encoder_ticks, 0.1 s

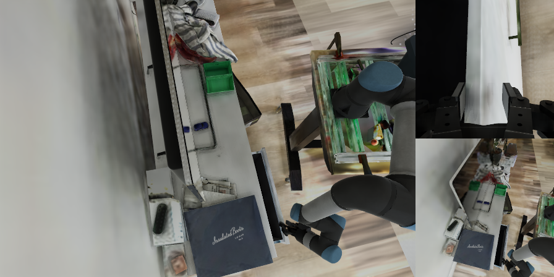R joints -113 -7 87 -154 -122 157, 212 492 247, 40 -42 -81, -91 -15 -38, 36. Camera 621 479 1615, -1 -32 -95, -100 1 1
757,1968,3032,292,656,3839,36

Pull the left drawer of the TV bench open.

796,1943,3069,323,716,3864,36
